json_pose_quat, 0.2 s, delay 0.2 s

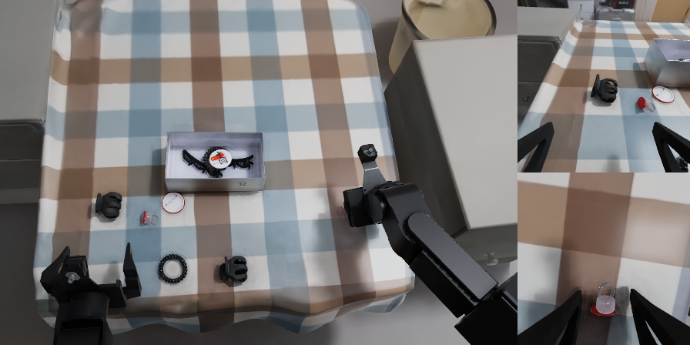R 530 -262 20, 34 7 -94, 18 -98 -1, 50. L 450 219 66, 94 -1 -35, 0 -100 3, 99. Camera 224 24 916, 39 -10 -92, -8 -99 7
{"right": {"position": [0.530, -0.262, 0.020], "rotation": [0.021, -0.980, -0.086, -0.177], "gripper": 0.050}, "left": {"position": [0.450, 0.219, 0.066], "rotation": [0.011, 0.822, 0.007, 0.569], "gripper": 0.099}}

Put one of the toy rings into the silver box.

{"right": {"position": [0.527, -0.263, 0.014], "rotation": [0.015, -0.981, -0.086, -0.176], "gripper": 0.007}}
